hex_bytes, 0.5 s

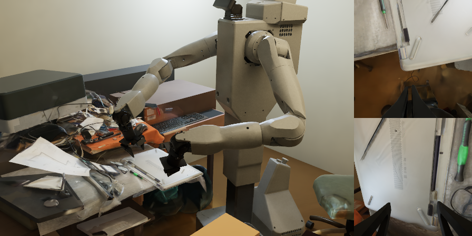R -194 800 1709, 33 93 17, -72 36 -59, 62. L -35 799 1482, -22 88 42, 89 0 46, 5. Camera 896, 0 34 94, 100 0 0

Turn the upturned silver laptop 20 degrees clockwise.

7BF8639838008008004FA75D82694580D7507FBF25
